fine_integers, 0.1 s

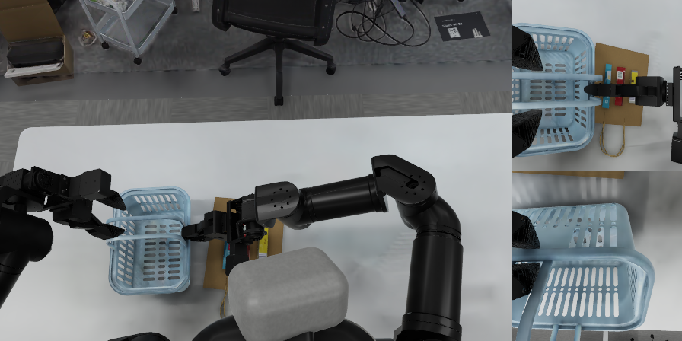R 318 221 144, -1 71 -70, -1 70 71, 14. L 315 338 322, 1 -43 -90, -100 -3 0, 45. Camera 23 32 1295, 38 1 -92, -2 -100 -1
31820,22082,14376,187,-28985,-12078,1414,31548,33832,32236,20071,-19474,4496,4479

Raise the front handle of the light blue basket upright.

31877,21941,14605,185,-28984,-12069,3782,31572,33808,32255,20052,-19509,4524,4640
